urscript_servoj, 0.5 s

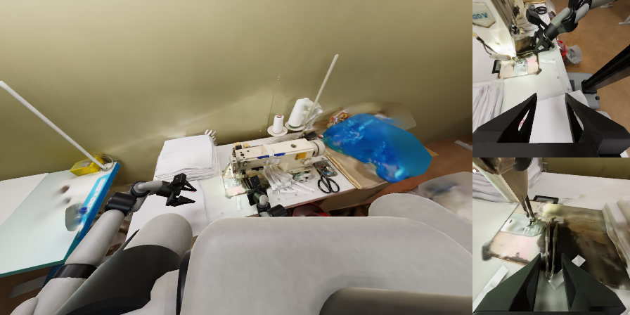R joints 33 18 -25 -117 -9 24 -2, 427 -1 15, 75 37 -55, 44 -90 -1, 35. L joints 47 59 43 -127 22 -6 -85, 325 256 147, 6 -78 -62, -100 -6 -1, 49. Torso joints 693. Base. Camera 63 61 669, 68 2 -74, 0 -100 -2
servoj([0.5682, 0.3091, -0.4421, -2.0403, -0.1655, 0.4218, -0.0285]) # right
rq_move(156) # right
servoj([0.8121, 1.0288, 0.7430, -2.2079, 0.3838, -0.1005, -1.4901]) # left
rq_move(117) # left
set_torso([0.693])
set_base([0.000, 0.000, 0.0000])

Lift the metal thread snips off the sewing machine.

servoj([0.5620, 0.3021, -0.4421, -2.0149, -0.1699, 0.3965, -0.0315]) # right
rq_move(153) # right
rq_move(115) # left
